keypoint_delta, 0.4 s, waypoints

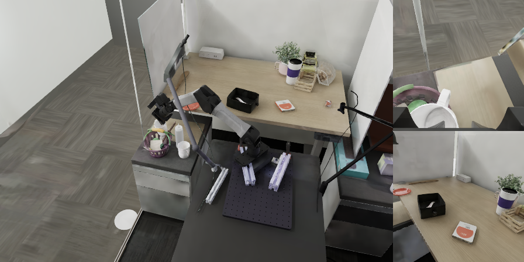R -223 1201 1478, -45 73 51, 54 -23 81, 39. Camera 1354, -1 66 76, 100 1 0

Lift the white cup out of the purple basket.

R499500500521490532479508469
